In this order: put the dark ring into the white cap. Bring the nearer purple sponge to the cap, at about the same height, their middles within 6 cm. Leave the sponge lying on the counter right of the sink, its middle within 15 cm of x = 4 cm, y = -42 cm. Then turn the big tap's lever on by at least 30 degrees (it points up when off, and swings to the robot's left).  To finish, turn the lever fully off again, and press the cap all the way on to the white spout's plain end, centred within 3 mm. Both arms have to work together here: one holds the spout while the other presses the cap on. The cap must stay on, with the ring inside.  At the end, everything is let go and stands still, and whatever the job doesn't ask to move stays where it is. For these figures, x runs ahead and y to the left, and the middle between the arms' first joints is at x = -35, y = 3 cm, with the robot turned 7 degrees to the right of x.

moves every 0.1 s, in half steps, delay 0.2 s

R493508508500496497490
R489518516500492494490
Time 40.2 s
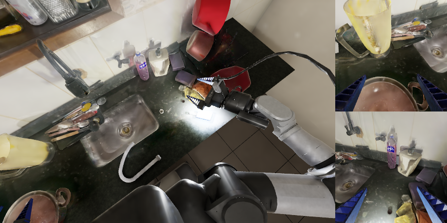C572 R525637326418525551553498585104e606592233 L356640206481557580597501523103e413606104

R476538537500480487465
R466554552500472482470
R466562555500468476460
R470566551499466473472
R485558530500470466477
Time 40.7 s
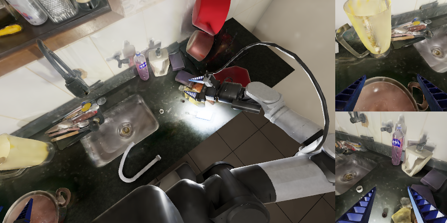C572 R518646333414535536536494593060e602590250 L356640206481557580597501523103e413606104

R501550511501474459490
R505546491501474459500
R510542482500474457500
R511542478500474457500
R510540479500474457500
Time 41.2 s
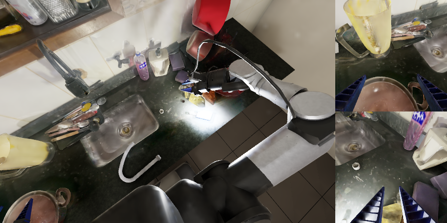C572 R515660336423563513506487599032e585578272 L356640206481557580597501523103e413606104

R511540478500476457500
R513540479500474457500
R511540478500474457500e406460530
R511540478500474457500e400466528
R511536478498478462500
